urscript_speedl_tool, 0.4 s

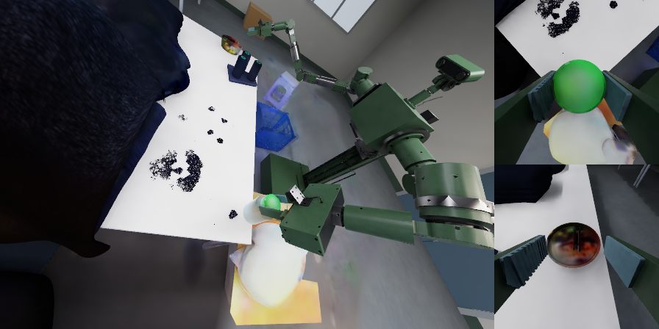R 186 335 1361, -82 57 4, 5 0 100, 69. L 224 316 117, -32 89 34, 72 0 70, 51. Base. Camera 495, 37 76 53, 90 -44 0

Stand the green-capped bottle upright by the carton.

speedl(in_tool([0.000, 0.000, 0.000, 0.00, 0.00, 0.00]), a=5) # right
rq_move(53) # right
speedl(in_tool([0.124, -0.050, 0.196, 0.06, -0.02, -0.11]), a=5) # left
rq_move(226) # left
set_base([0.000, 0.000, -0.002])
